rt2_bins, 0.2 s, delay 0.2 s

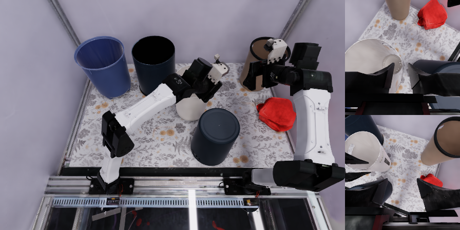R 357 -305 324, 75 30 -59, 35 -94 -3, 90. L 352 -132 250, 48 -65 -59, -83 -55 -7, 42. Camera -123 13 858, 51 2 -86, 1 -100 -2

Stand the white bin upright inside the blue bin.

0 128 128 128 128 128 128 1 128 128 128 128 128 128 136
